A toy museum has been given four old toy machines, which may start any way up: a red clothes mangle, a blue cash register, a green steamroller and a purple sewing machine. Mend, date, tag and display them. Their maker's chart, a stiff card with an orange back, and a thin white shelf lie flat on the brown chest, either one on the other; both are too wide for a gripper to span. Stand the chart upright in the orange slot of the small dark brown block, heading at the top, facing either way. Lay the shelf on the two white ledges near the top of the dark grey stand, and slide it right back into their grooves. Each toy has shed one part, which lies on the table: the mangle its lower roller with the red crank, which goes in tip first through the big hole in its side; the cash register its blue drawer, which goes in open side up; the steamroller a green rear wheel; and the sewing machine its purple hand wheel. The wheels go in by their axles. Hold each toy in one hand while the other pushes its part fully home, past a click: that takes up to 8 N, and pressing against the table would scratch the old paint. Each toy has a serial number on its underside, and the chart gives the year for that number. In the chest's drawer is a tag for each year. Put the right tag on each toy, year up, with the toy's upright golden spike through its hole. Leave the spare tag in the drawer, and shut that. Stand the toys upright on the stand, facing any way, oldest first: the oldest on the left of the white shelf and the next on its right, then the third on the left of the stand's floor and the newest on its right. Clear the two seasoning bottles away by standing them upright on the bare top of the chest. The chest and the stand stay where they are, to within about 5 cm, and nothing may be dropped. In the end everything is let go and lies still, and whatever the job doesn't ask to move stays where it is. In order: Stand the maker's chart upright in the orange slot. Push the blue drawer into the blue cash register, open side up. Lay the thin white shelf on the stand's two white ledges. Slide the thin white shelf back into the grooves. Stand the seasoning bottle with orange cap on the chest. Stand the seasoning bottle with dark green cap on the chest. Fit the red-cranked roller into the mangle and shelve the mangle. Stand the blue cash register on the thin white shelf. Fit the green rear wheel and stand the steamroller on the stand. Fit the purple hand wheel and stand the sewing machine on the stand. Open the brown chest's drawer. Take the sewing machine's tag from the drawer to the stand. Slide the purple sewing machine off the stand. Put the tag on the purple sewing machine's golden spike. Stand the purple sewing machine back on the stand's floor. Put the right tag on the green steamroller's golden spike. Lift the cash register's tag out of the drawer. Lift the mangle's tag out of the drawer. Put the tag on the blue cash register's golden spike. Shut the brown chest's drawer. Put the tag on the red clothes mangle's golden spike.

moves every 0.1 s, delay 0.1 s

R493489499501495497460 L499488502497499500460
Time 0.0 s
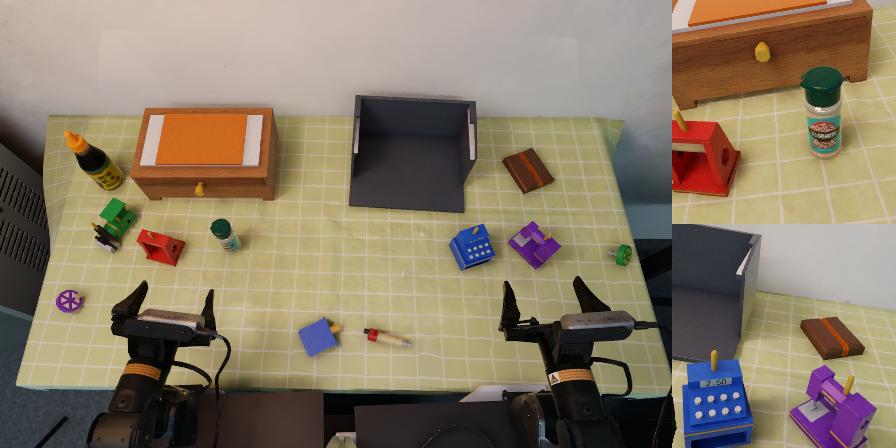C566 R582673302502525597599485502100 L437679301506539592599512488100

R485479499502490494460 L498475505494498501460
R478468498503486492460 L497464510491497501460
R476464498504484490460 L496461514490496501460
R474465500503484490467 L495463519489496501460
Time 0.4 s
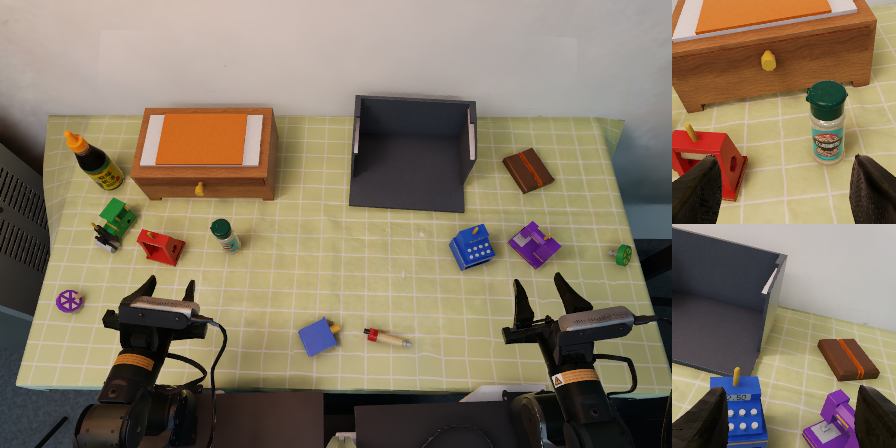C566 R577667301492523597597480513046 L436671302504545589599512490045

R473466503503484490484 L495466522489496500463
R473468511503485490500 L495469526489497500479
R474468517504487491500 L494471529489497500500
R474470523505488492500 L494474532490497499500
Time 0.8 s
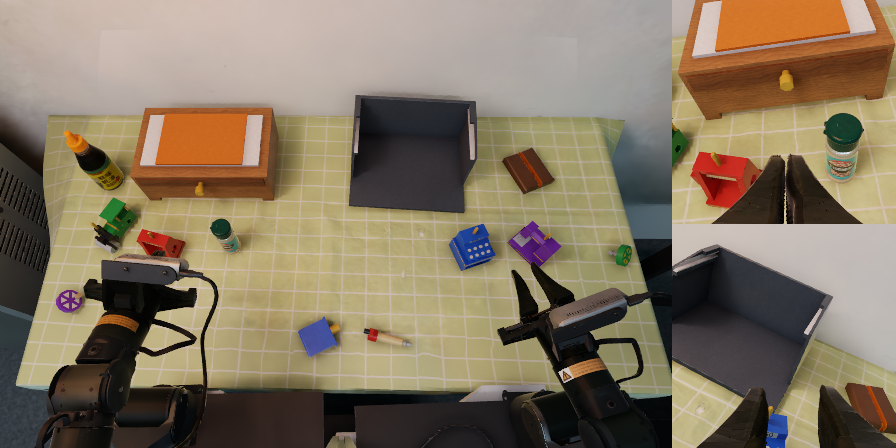C566 R568657303477524594590469530022 L434660310499555583599512493000

R474471527506489492500 L494477534490498499500
R473475530506490492500 L494481536490498498500
R472477531507491491500 L493484537490498498500
R471481531507491492500 L492488538491498498500
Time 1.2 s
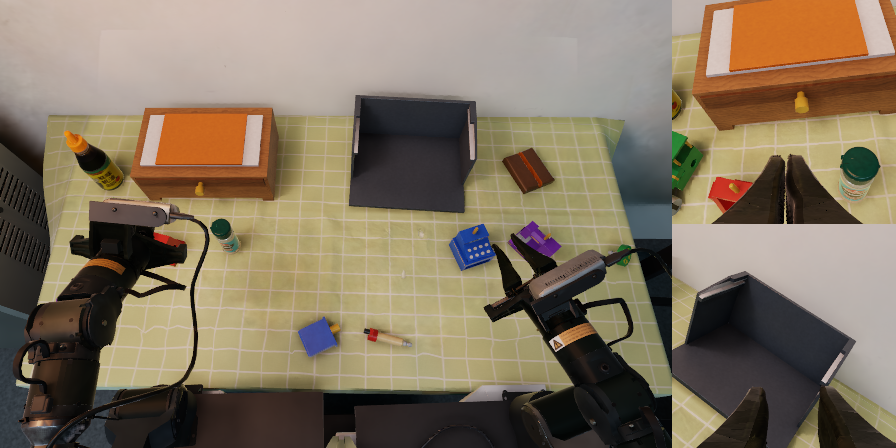C566 R560650311468524592583461539022 L432652321497564577599512494000

R469483530507491492500 L490491539491498498500
R468486529507491492500 L489495540491498497500
R466489528507492492500 L489498540491498497500
R465493528507493492500 L489502540491498497500
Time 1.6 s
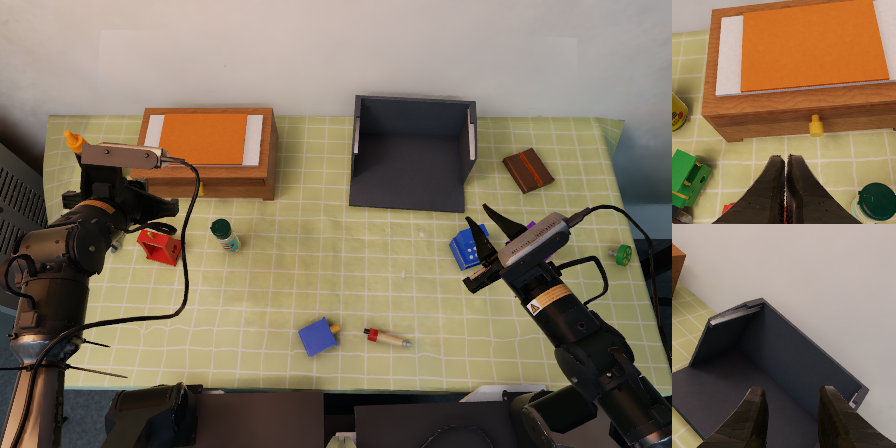C566 R550647321460523589575452546022 L429649334496572570599510495000

R466495528507494493500 L488504539491498497500
R467499527507495493500 L486506539492499497500
R467501526507495494500 L486509538492499497500
R466505525507496493500 L486512537492499497500
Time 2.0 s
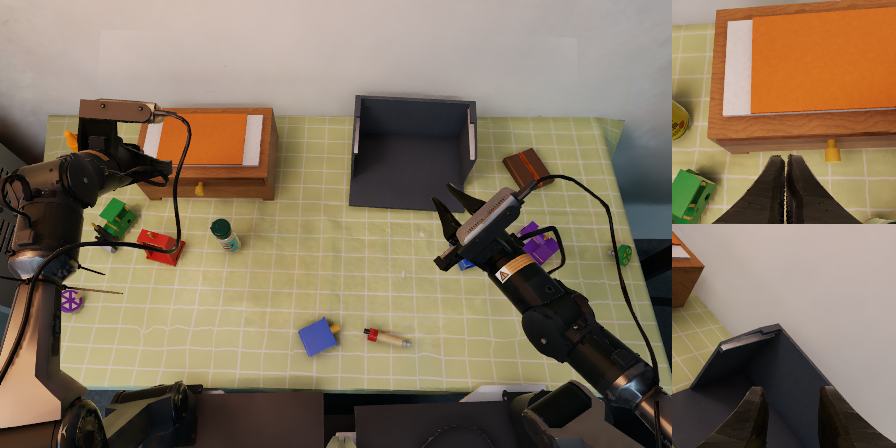C566 R538648329455523586565443549022 L424651347496578562600508496000

R467507525507496493500 L485514536492499497500
R468509524507497492500 L485517534493499497500
R468511523507497492500 L484519533493499497500
R468514521507498492500 L484521532493499496500
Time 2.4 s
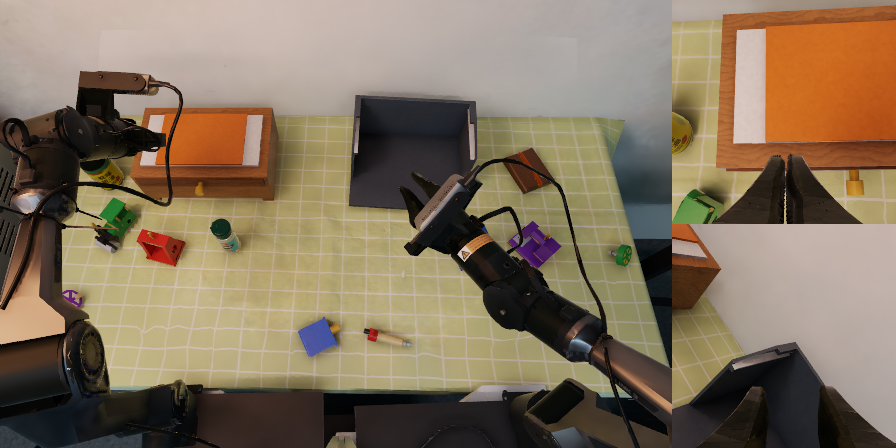C566 R527653337452524584556435551022 L419656359497583555600506497000

R469517520508498492500 L484523531493499496500
R470519518508499492500 L484525529493499496500
R471520516508499491500 L484526527493499496500
R471522514508499491500 L486523523494499496500
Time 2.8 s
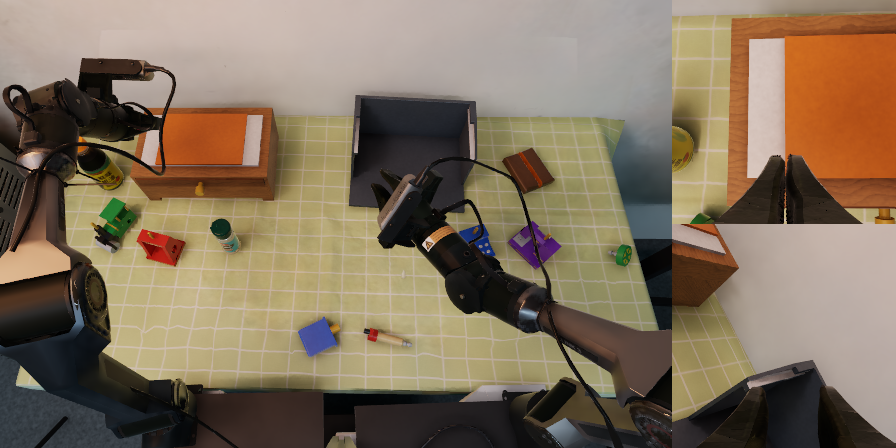C566 R517661342452525584547426548022 L413663370498587549600503498000

R473523514508499490500 L488521519495500497500
R474525512508499490500 L494513511497500498500
R474526510508500490500 L498506505
R473526510509499490500 L501501502
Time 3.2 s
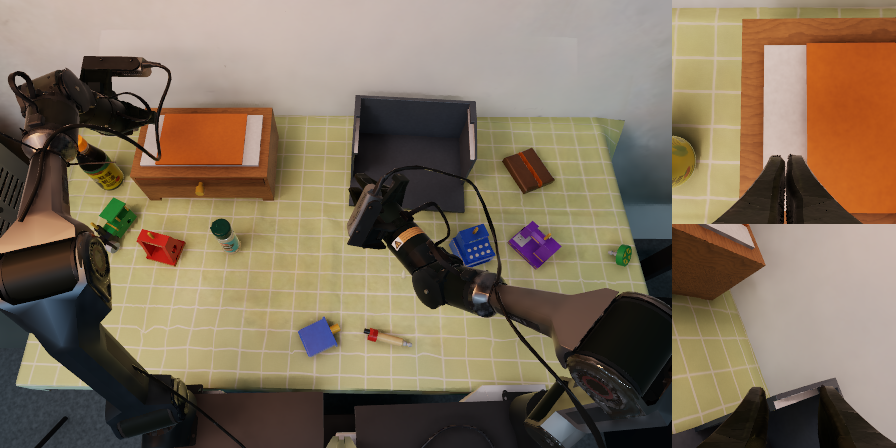C566 R508671346453525584536418545022 L410670375499590544600501499000

R473525511510499489500
R471519514513498489500
R468514517516497490500
R467508521518497490500
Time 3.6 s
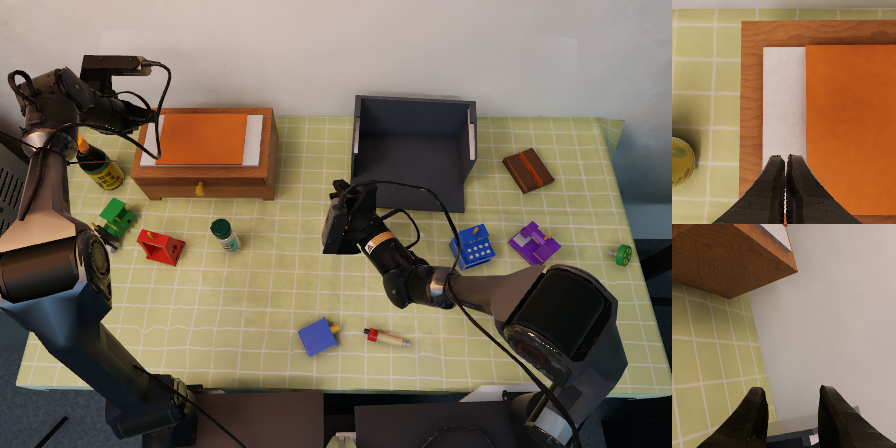C566 R498681349453524585523410537022 L410670375500590544600501498000

R466505523519497491500
R464504522520496491500
R465504520520495491500
R475501513515496494500
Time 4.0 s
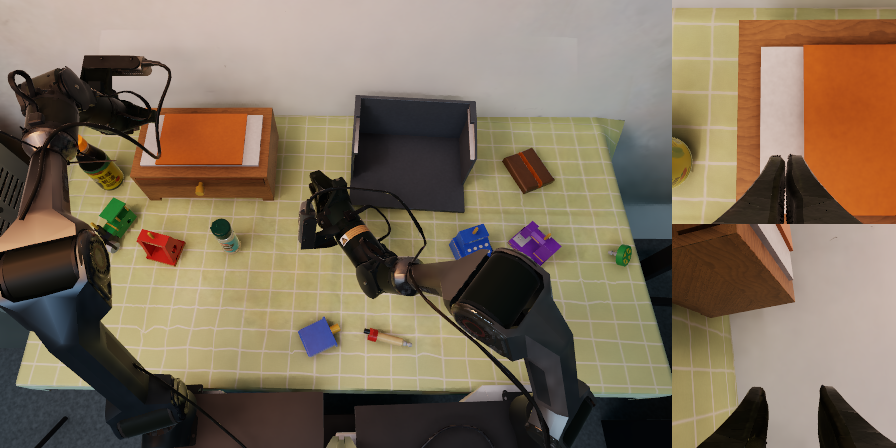C566 R488686357452513587511403521022 L410670375500590544600500498000

R479501510513497495500
R481501510512497496500
R481501510512498496500
R483501508510498496500
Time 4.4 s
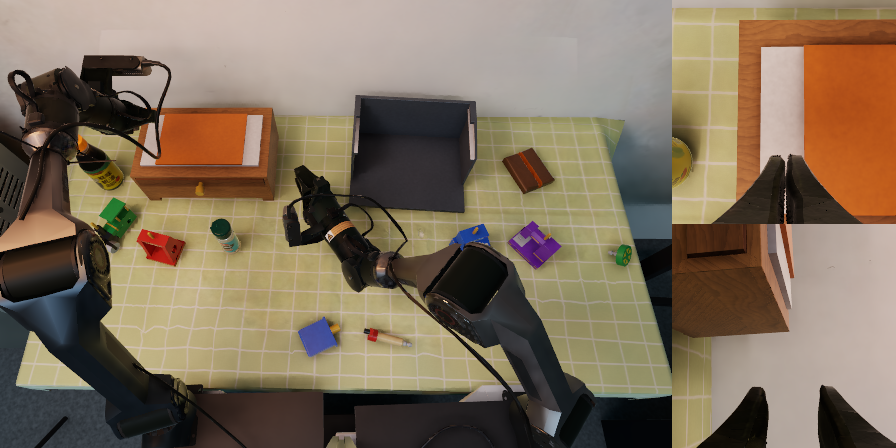C566 R481688361450506586503400509022 L410670375500590544600500498000

R489499506508498498500
R491496505505499499500
R492495506504499500500
R493495508503499500500
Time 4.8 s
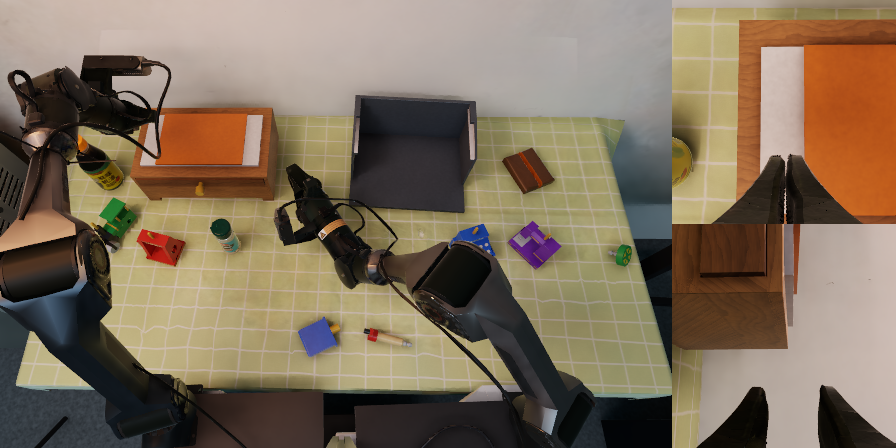C566 R478689362449502586500400503022 L410670375500590544600500498000

R493498508
R493500508
R495500508
R497500506
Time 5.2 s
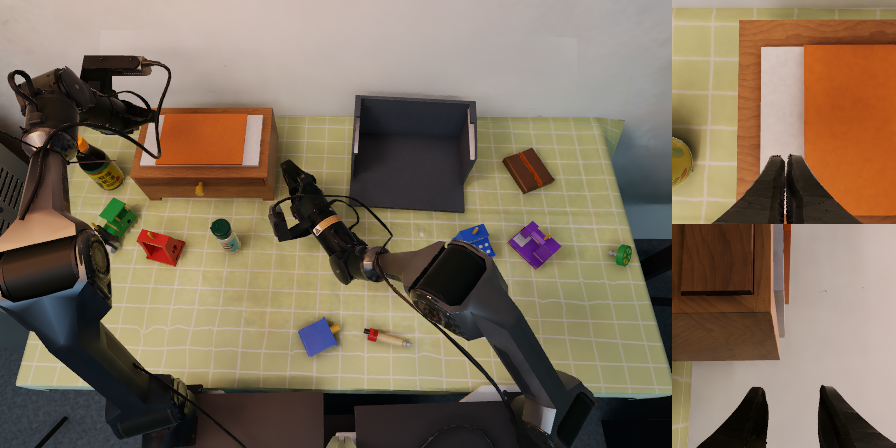C566 R475689364448501585501400501022 L410670375500590544600500498000

R499500504
R499499503
R499499502
R499499502
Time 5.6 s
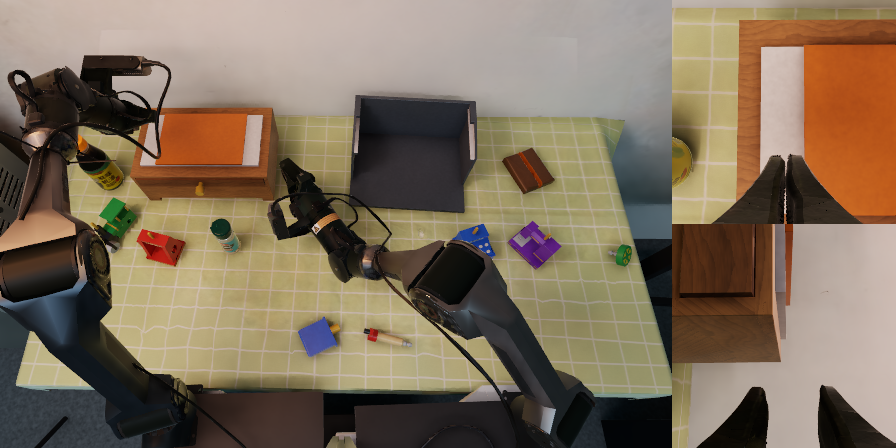C566 R475689365448501585500400501022 L410670375500590544600500498000

R500500502
hold
hold
hold
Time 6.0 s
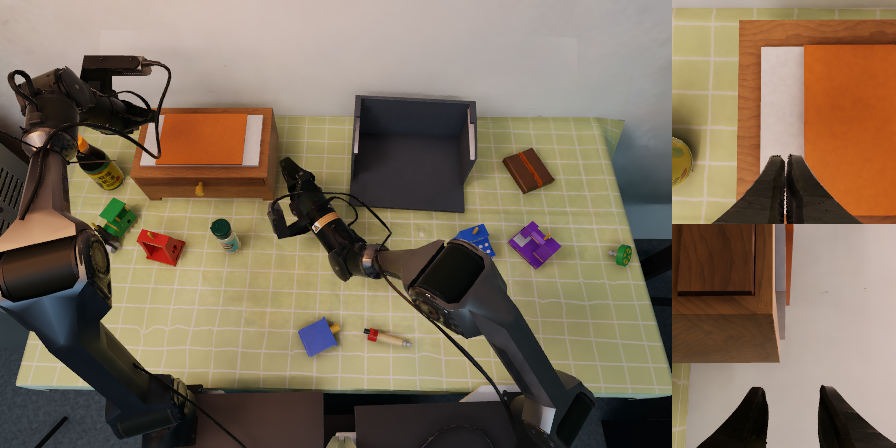C566 R475689365448500585500400501022 L410670375500590544600500498000

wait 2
L499510505
L499519511
L499527516
L499530519
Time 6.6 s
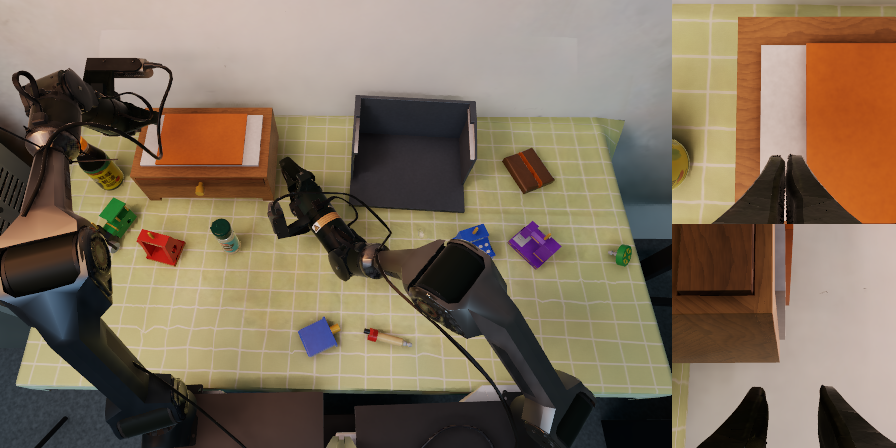C566 R475689366448500585500400500022 L409674377501590543600500499000

L500520514
L501517512501501500500
L503516511
L503517511
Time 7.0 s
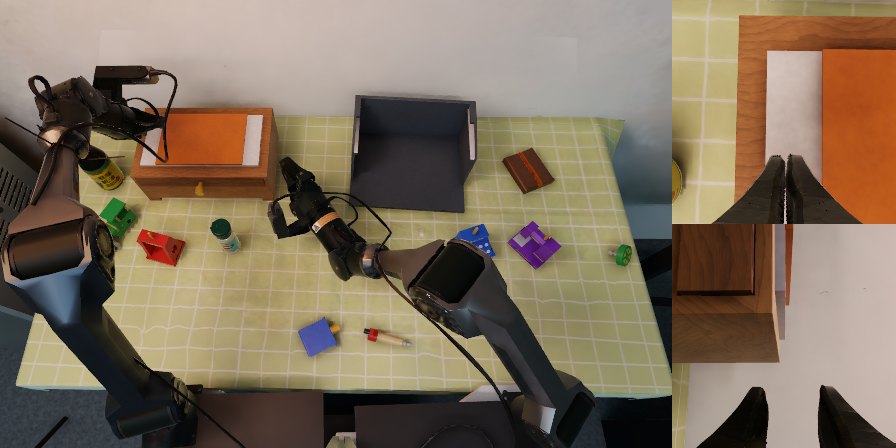C566 R475689366448500585500400500022 L408682380501591542600499500000

L503512509
L503510507
L504509505
L504510504
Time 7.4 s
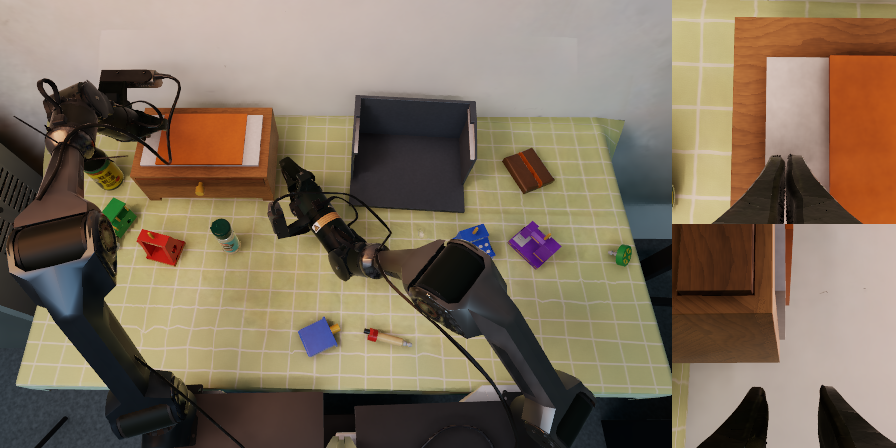C566 R475689366448500585500400500022 L408686382501591542600499499000

L505512502
L505512501
L505512501
L504511501
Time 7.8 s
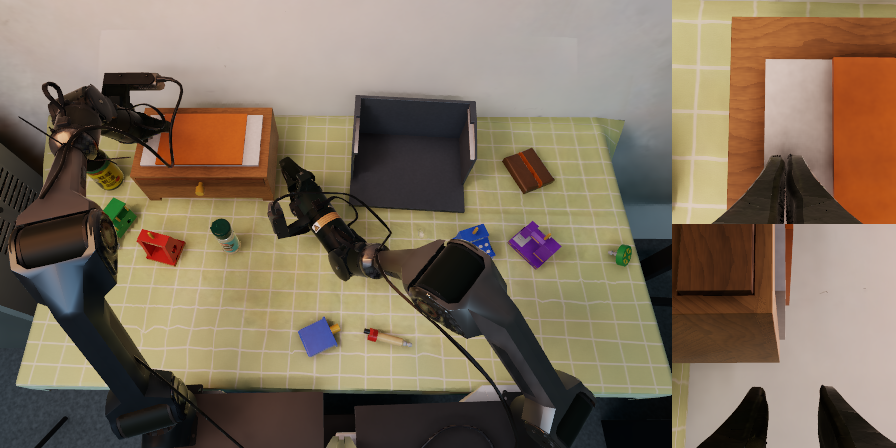C566 R475689366448500585500400500022 L408688383501590543600499499000

L504509500
L504506500
L504504500
L504504500
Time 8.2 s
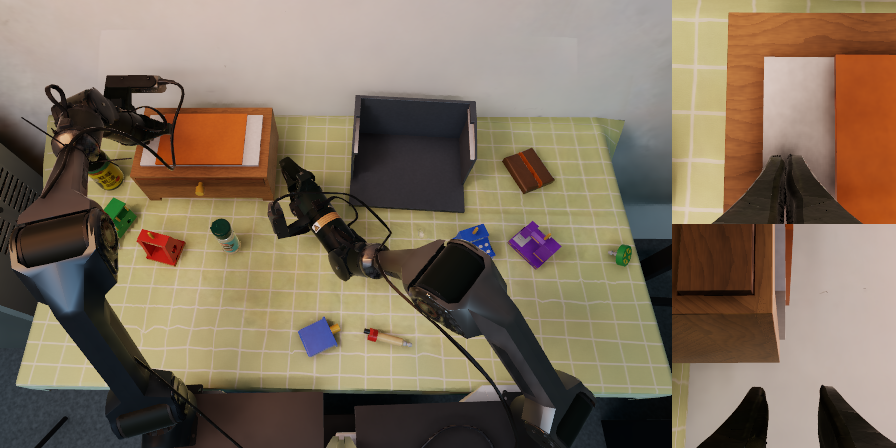C566 R475689366448500585500400500022 L408690383501590543600500499000

L504504500
L504504500
L504504499
L504504499
L503504498
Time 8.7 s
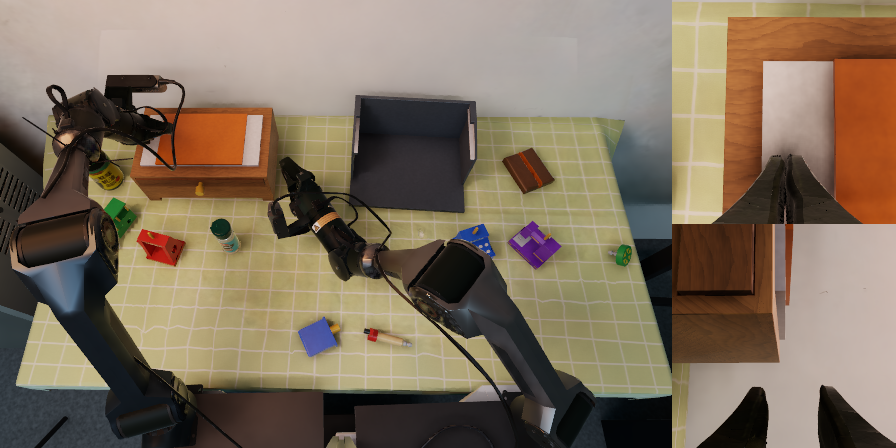C566 R475689366448500585500400500022 L408690384500590544600500499000

L503504498
L503504498
L510501498
L517499498
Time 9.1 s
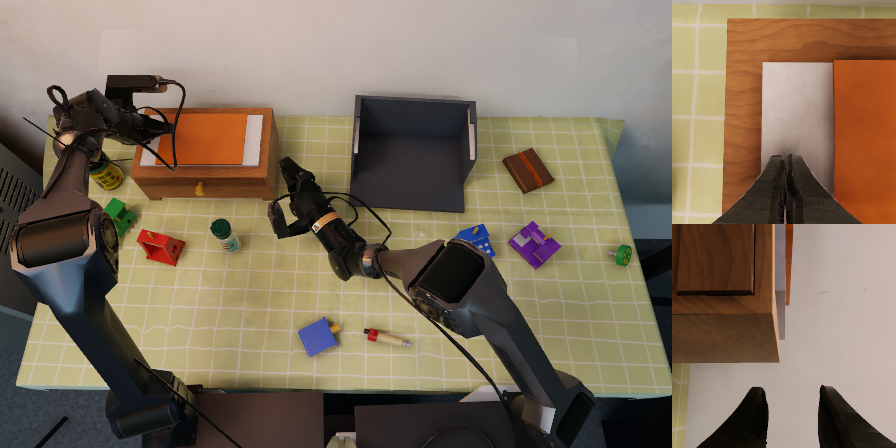C566 R475689366448500585500400500022 L408690384500590545600500499000

L525499498
L527500498
L527500498
L527499498499499499500
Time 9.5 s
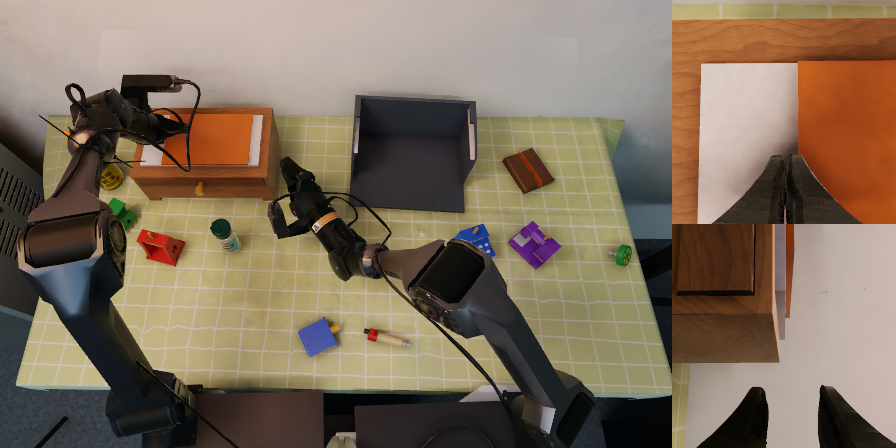C566 R475689366448500585500400500022 L416690384501590544600500498000

L527499498
L527500498
L527499498
L527499499
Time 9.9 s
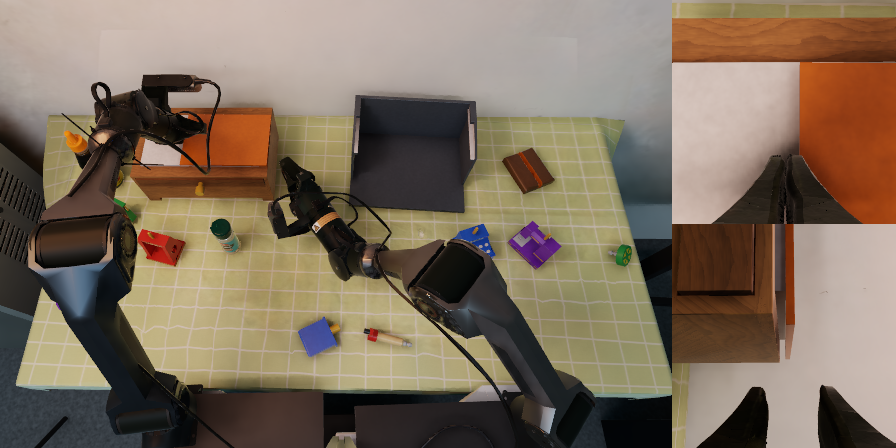C566 R475689366448500585500400500022 L425690383502590544600499498000

L524499499
L522499499
L513499498
L505499499
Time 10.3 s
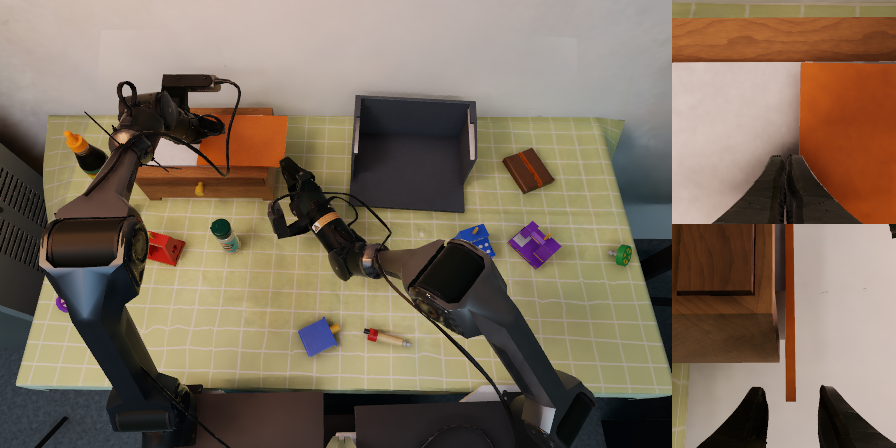C566 R475689366448500585500400500022 L433690383502590544600499498000

hold
hold
L494492499
L489485499
L485479498
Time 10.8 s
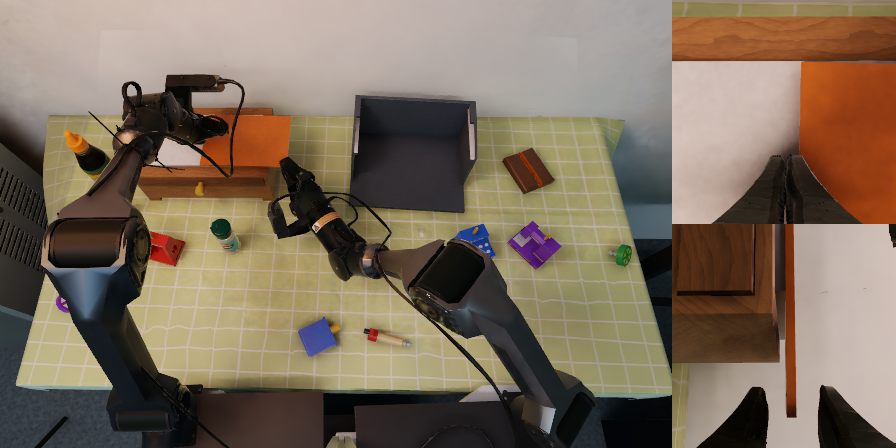C566 R475689366448500585500400500022 L434690383502590543600499498000

L482473500
L484475503503499500500
L487477506505499500500
L491480506505499500500
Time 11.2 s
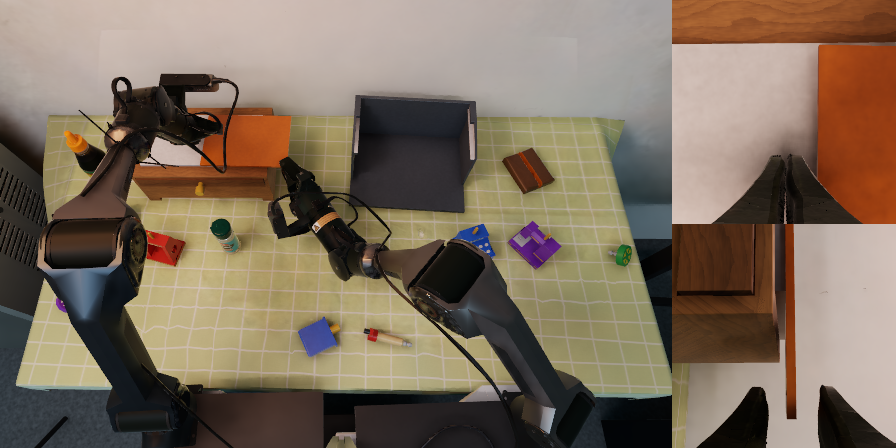C566 R475689366448500585500400500022 L432688381502592539600499498000

L492481506505499501500
L492481506505499501500
L492481506505499501500
L493484506504499501500
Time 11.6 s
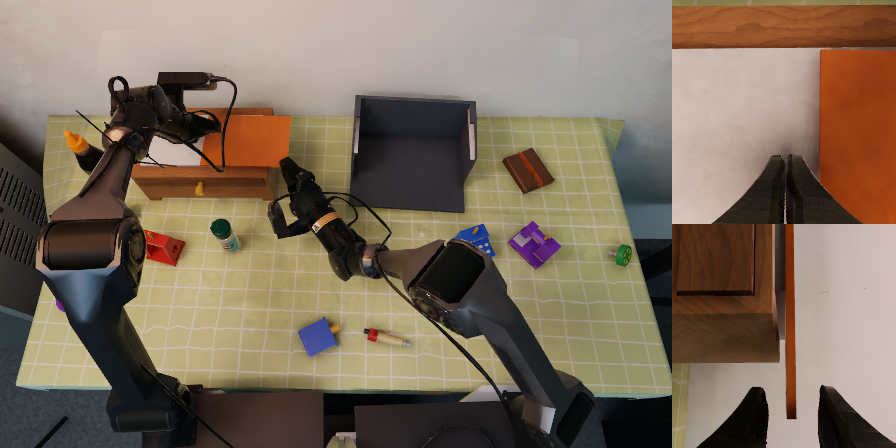C566 R475689366448500585500400500022 L431686381502591541600499498000

L495490504
L497496501
hold
hold
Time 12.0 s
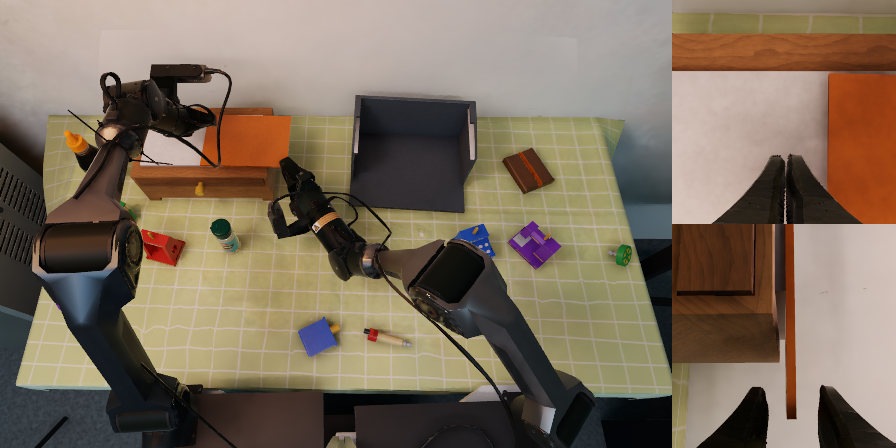C566 R475689366448500585500400500022 L430683383502590543600499499000

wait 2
R497500505501501500500
R495499509501502500500
R494500511
R496501511500503500500
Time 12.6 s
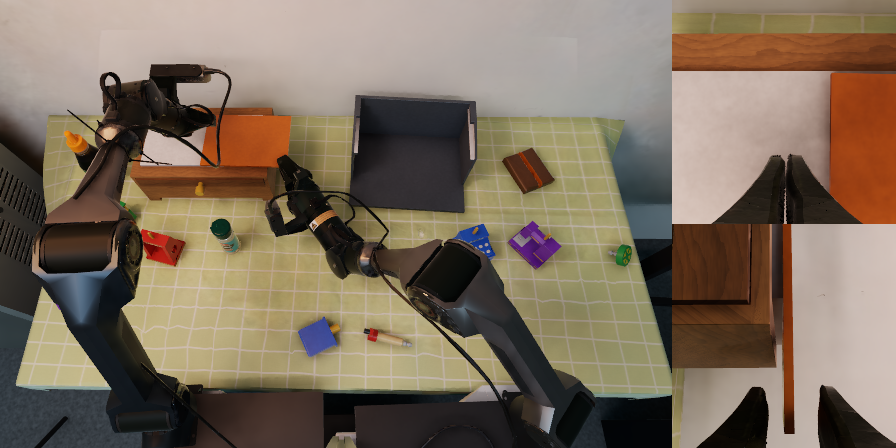C566 R473688367447499585500400499022 L430683383501590543600499498000

R498501510499503500500
R499502510499503500500
R499501509
R498501510
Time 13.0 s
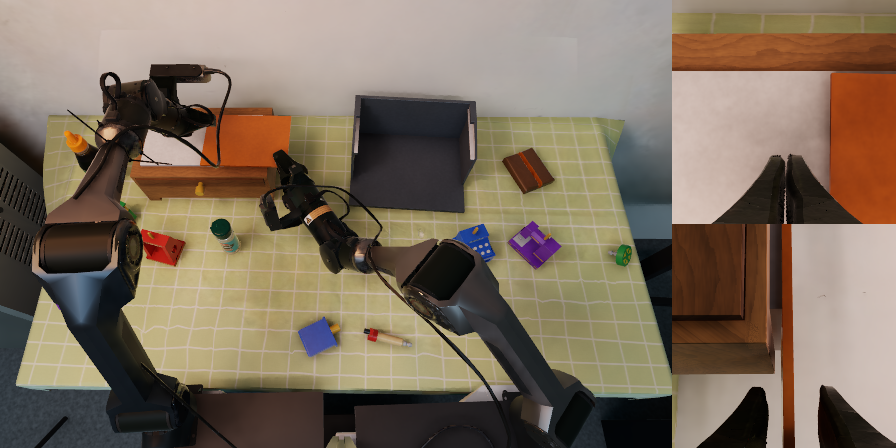C566 R471688370449499586500400499022 L430683383501590543600499498000

R500501508
R501501506
R503501504
R503502503499501500478
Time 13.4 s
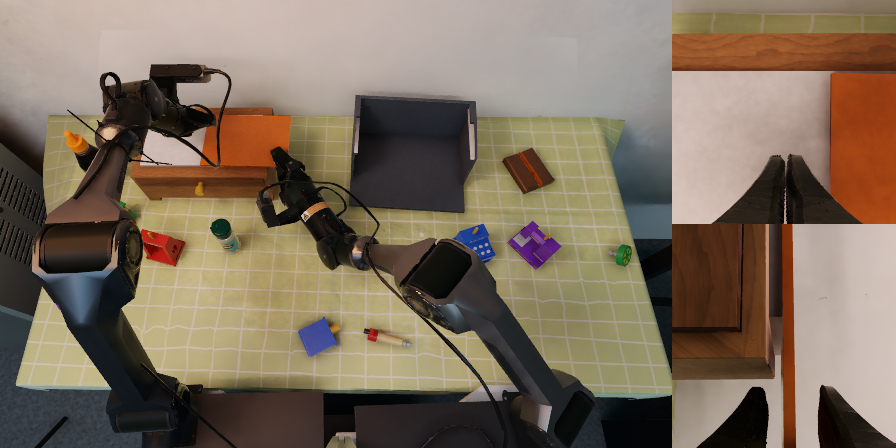C566 R470688371449499586500400499022 L430683383501590543600499498000

R503501503499501500478
R503501503499502500491
R503500502
R502499502
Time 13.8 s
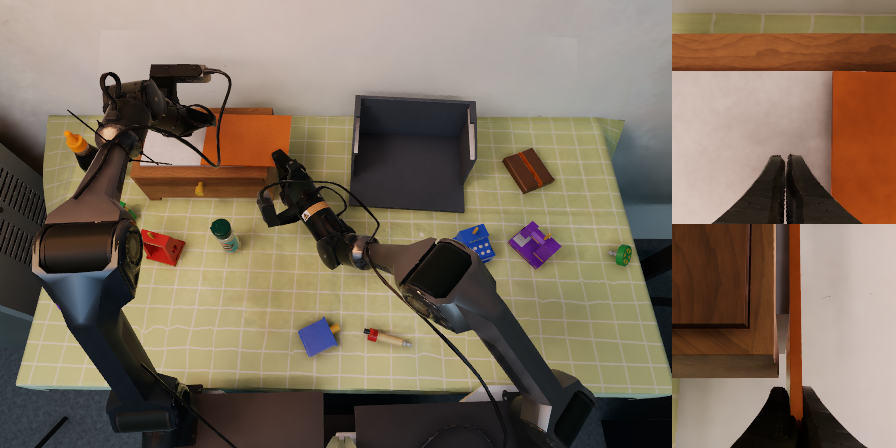C566 R470689372449500586500400499004 L430683383501590543600499498000

hold
hold
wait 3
R501487500 L496492495501500500500
R503474500499500500496 L492483490
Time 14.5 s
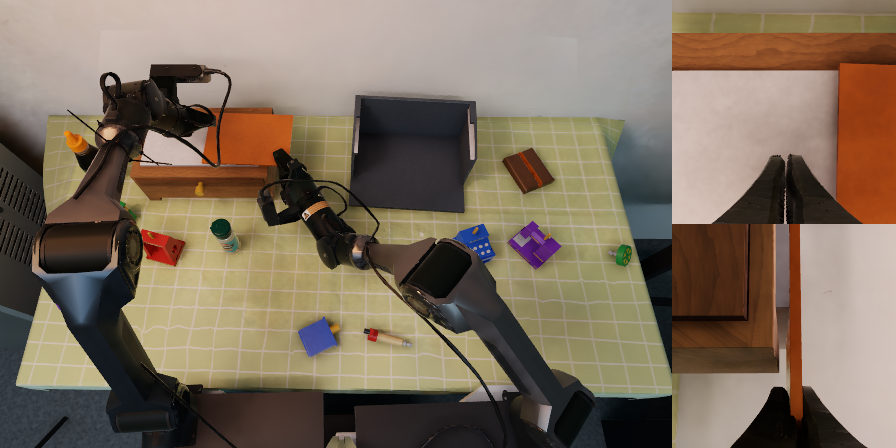C566 R471689372450500587500400500004 L430683383501590543600499498000

R512465503495504501496 L493480479505499500500
R521460505492507503496 L497482471507499500500
R528462504488509505496 L501485466509499500500
R532467502485509505496 L503486467510499500500
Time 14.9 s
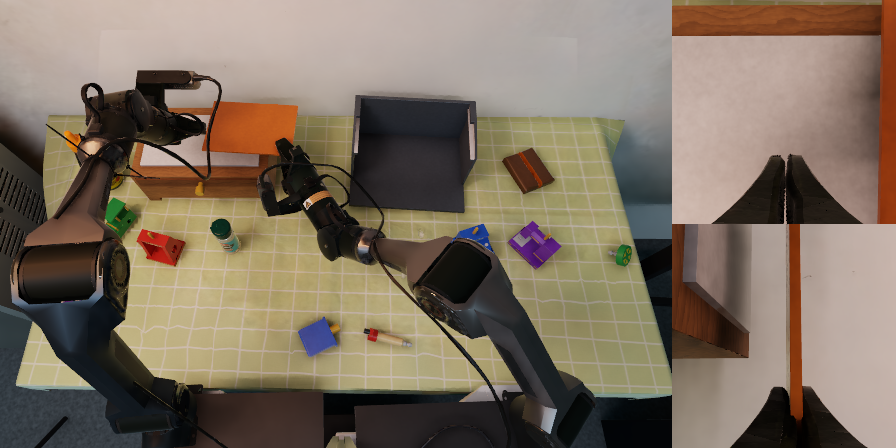C566 R474679373454505589501400506004 L427678374500589546600501499000

R533470496482508506496 L503485468511498501500
R532471491481506507496 L502485468511498501500
R529472484481504510496 L502486468511498500500
R526472480481503511496 L502486468511498501500
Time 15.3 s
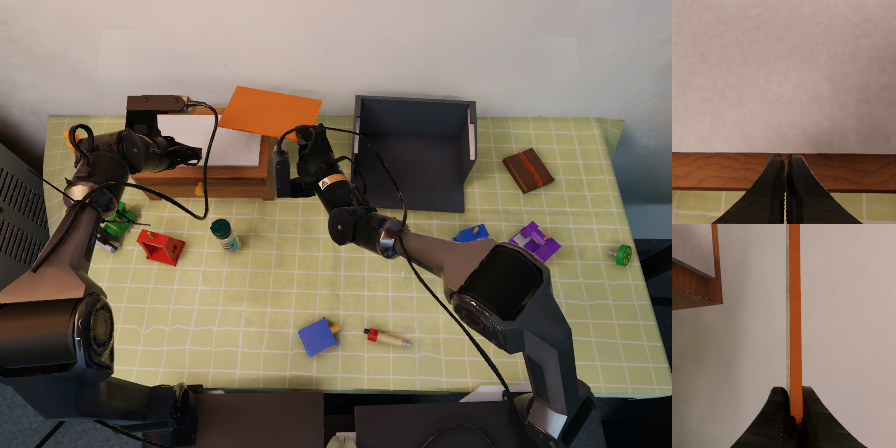C566 R485669372462520590510404525004 L428673361498584554600502500000

R522472476481500512496 L502486468511498501500
R519473473482498513496 L502485468510498500500
R520473476483497515496 L502485467510499501500
R521474481483497516496 L502485467510499501500
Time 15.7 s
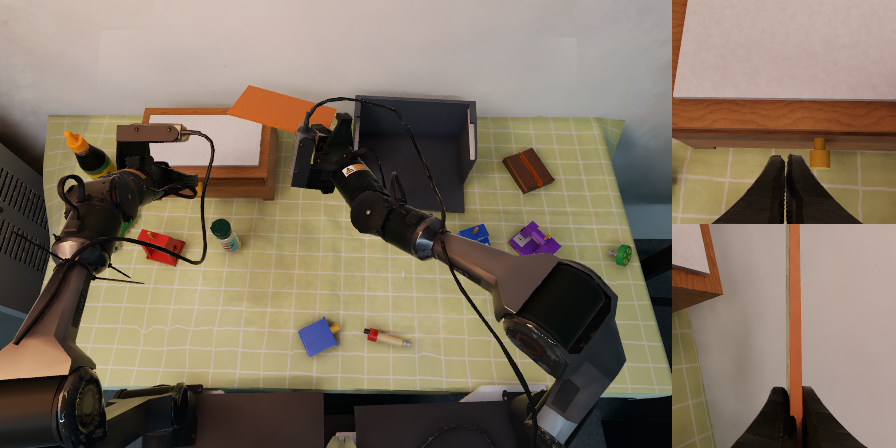C566 R492660365459532586524413544004 L428669348497578562600503501000

R527477492484498516496 L502486467510498501500
R531481501485499516496 L502486467510498501500
R535485506486499515496 L502486466510498500500
R536487508487499514496 L502486466510498501500
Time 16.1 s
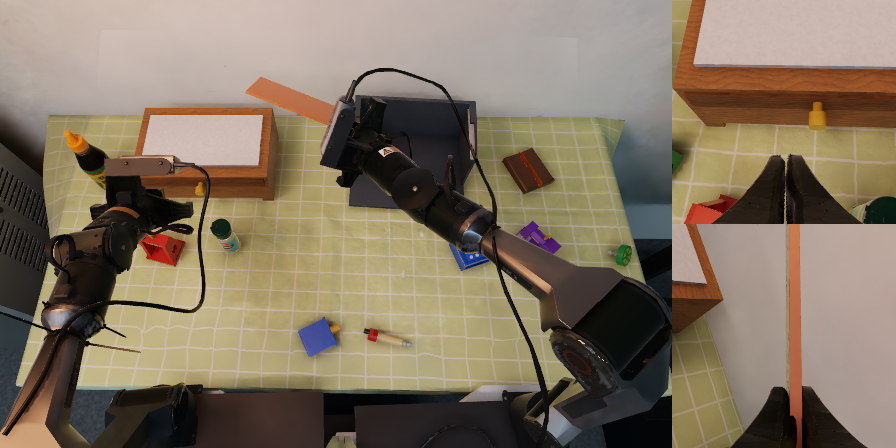C566 R501652364453538580538427557004 L428665335495572569600504503000

R536487505487499513496 L502486466510499501500
R535485503488500513496 L502488465509498500500
R535483500488500513496 L503490464508499500500
R536483498489500511496 L502492464507499500500
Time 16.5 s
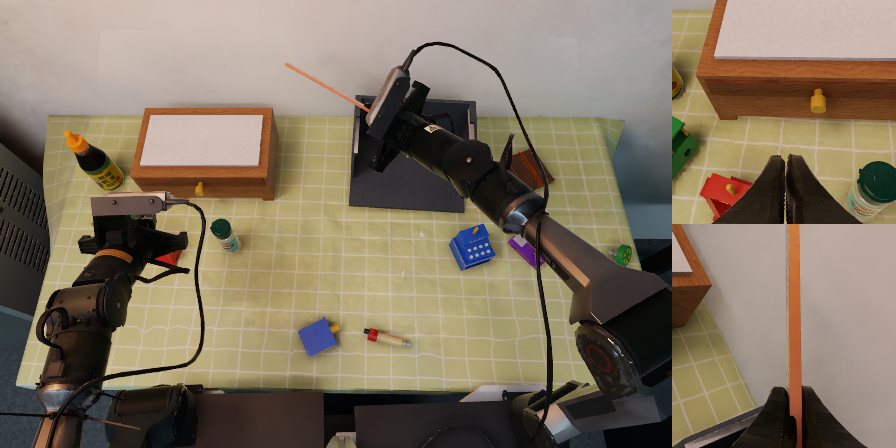C566 R515649368448542575549443566004 L429660323493563577600505505000

R537484495489500510496 L502493469506499500500
R537485492489500509496 L502494473505499501500
R537487489488501508496 L501496485503499500500
R537489487487501507496 L500499494
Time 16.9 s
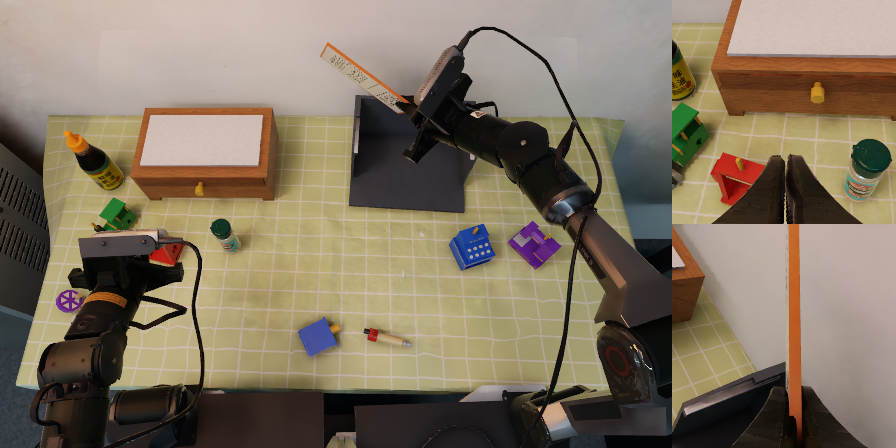C566 R528645367445545570557459571004 L429657312491556582600506507000

R537491484487502506496
R537493482487502506496
R536494480486503505496
R536494479486504505496
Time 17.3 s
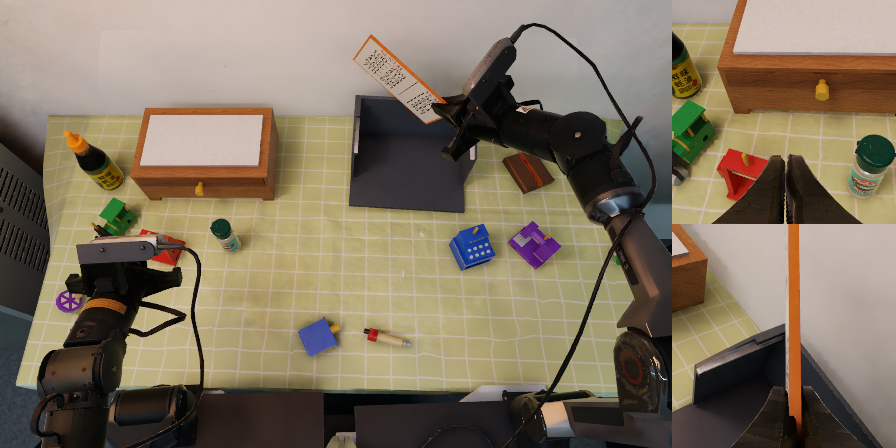C566 R541643363444551565562474574004 L428657311491556582600506507000

R535496477486505505496
R535497475485505504496
R533498473485505504496
R533499471484505504496
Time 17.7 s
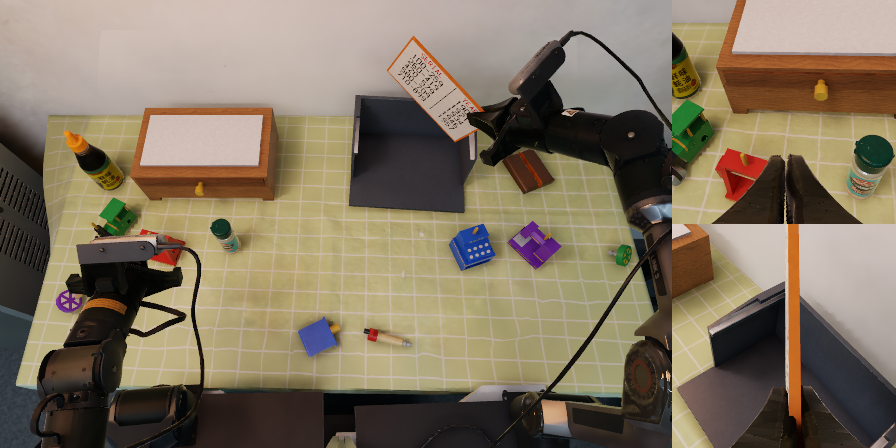C566 R554642357445558560569490572004 L429657311491556582600506507000

R532503471484506504496
R531507471483507504496
R523519481485504504496
R517530490487502505496
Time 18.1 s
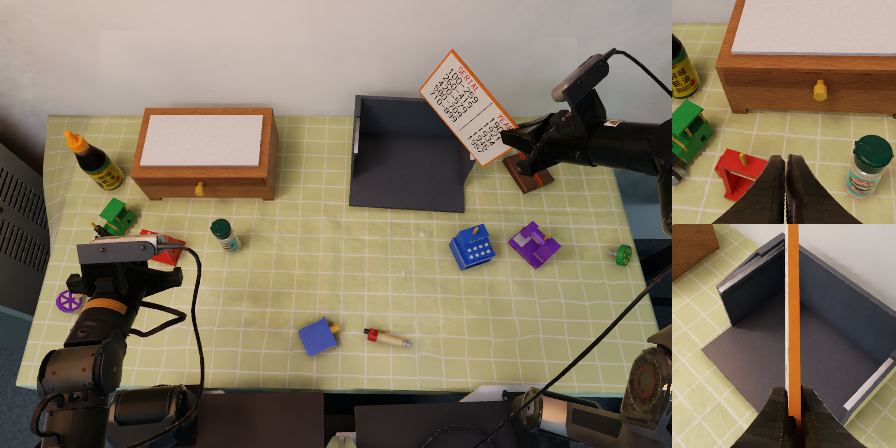C566 R565643349447565554575506566004 L429657311491556582600506507000

R509539499490499505496
R504545504491498506496
R500545506493498507496
R500542507495498506496
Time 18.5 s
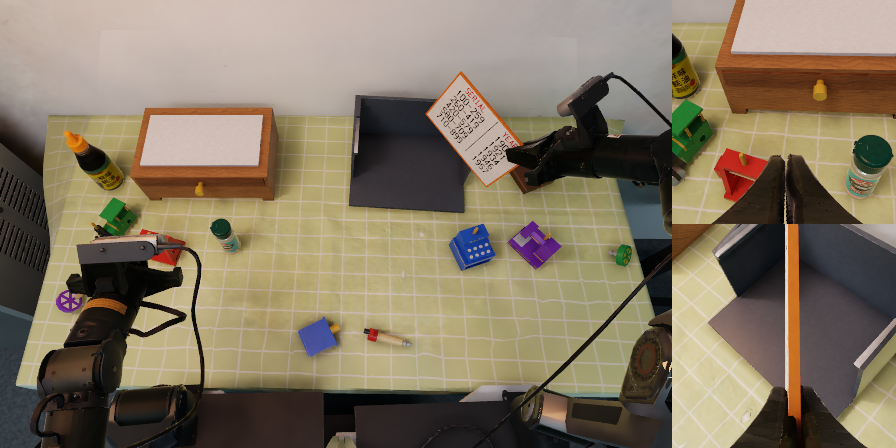C566 R569654348443568547574517565004 L429657311491556582600506507000

R500529506497499504496
R500525504497500503496
R500523503498500503496
R500523502497500503496
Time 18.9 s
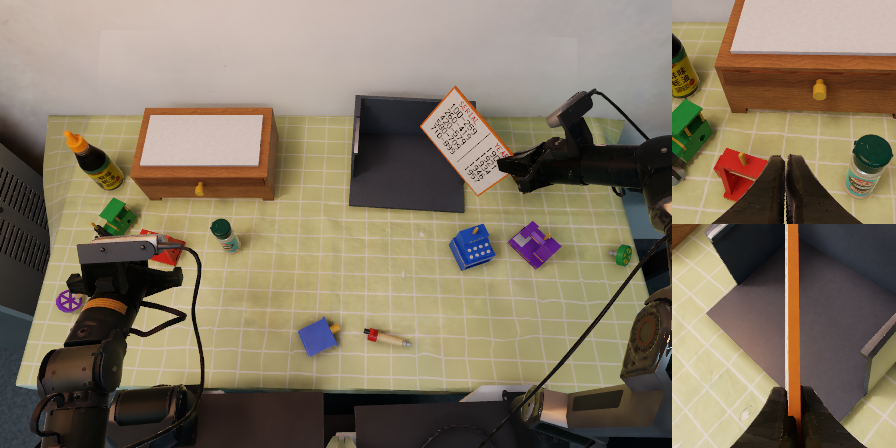C566 R569664350440567544573523565004 L429657311491556582600506507000

R500521501497500503496
R499515500498500503496
R499513500
R499512499
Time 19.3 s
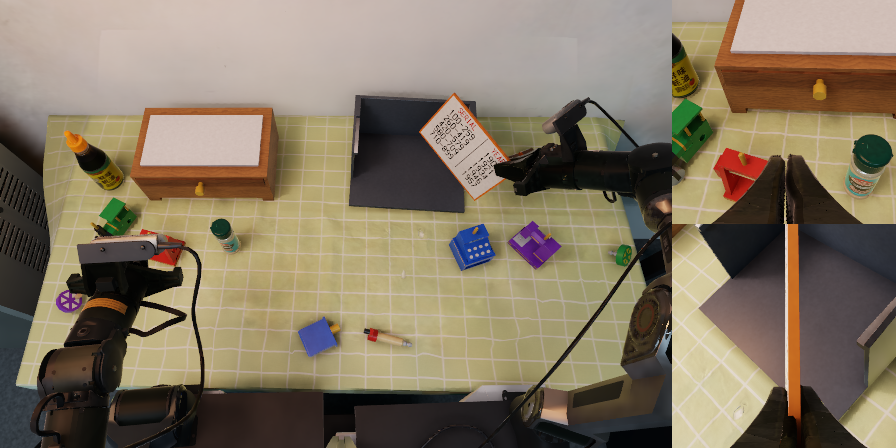C566 R570669351439567543573525564004 L429657311491556582600506507000

R499513499498500502496
R499513499
R499513499498500502496
R499512499
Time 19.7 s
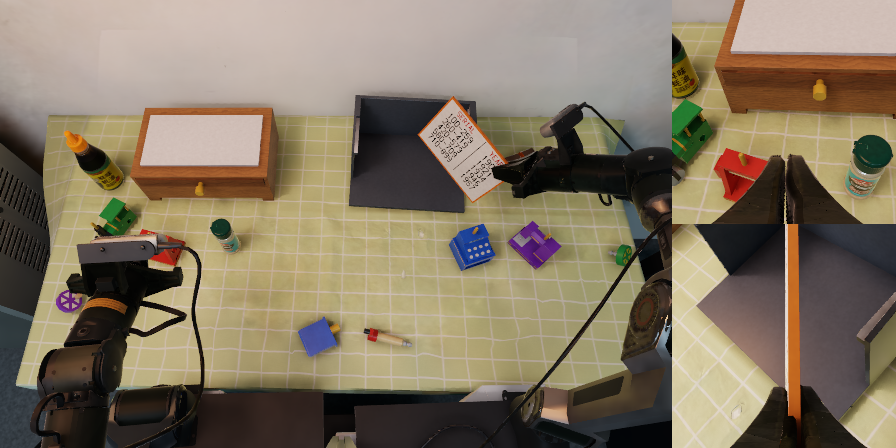C566 R570672352438566542572526564004 L429657312491556582600506507000

R499509499
R499506498
R498504498
R498504498
